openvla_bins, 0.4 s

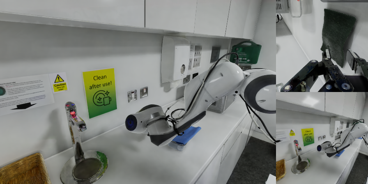R 124 221 888, 46 25 85, -29 95 -13, 36. Camera 552, -1 -95 -31

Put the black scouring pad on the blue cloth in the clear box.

138 140 144 123 141 135 107
